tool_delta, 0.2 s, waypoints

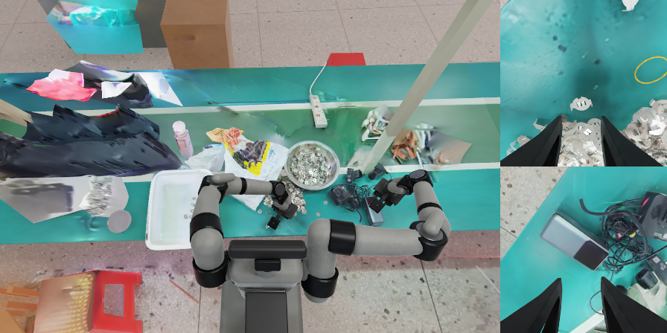R 519 1150 464, 0 100 0, -70 1 72, 33. L 133 1313 471, 5 100 8, -82 -1 57, 32. Camera 1352, -2 88 48, 100 2 0

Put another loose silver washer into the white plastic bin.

R500500500500500500501 L501499502501500500501
